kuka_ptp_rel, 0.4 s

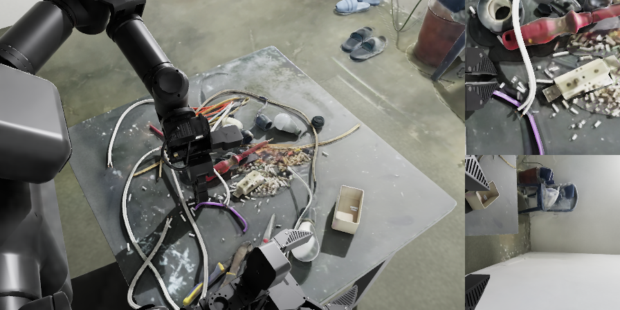R joints 7 -6 -11 -160 -18 73 3, 476 -225 232, 94 16 -29, 16 -99 -2, 108. L joints 79 131 59 -121 160 16 65, 343 127 15, 0 0 -100, -6 -100 0, 11. Camera 183 -428 897, 26 57 -78, 92 -40 1

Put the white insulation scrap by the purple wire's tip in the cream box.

L: PTP_REL {A1 1.84, A2 -0.20, A3 1.91, A4 -0.19, A5 -0.35, A6 -0.21, A7 1.23}
L: GRIP(11.2)
